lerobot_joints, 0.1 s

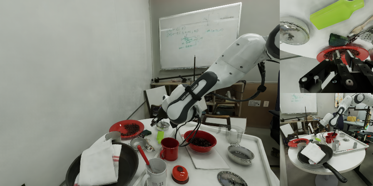R joints -18 64 9 -82 8 185 -17, 826 -171 98, 65 -6 -76, 12 99 2, 15. Camera 456 480 497, 56 -79 -24, -83 -56 -7
{"j1.pos": -18.1, "j2.pos": 64.0, "j3.pos": 9.0, "j4.pos": -81.7, "j5.pos": 8.0, "j6.pos": 185.1, "j7.pos": -17.0, "grip.pos": 18}

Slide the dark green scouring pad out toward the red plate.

{"j1.pos": -18.3, "j2.pos": 72.2, "j3.pos": 10.2, "j4.pos": -69.6, "j5.pos": 5.9, "j6.pos": 183.2, "j7.pos": -18.9, "grip.pos": 19}
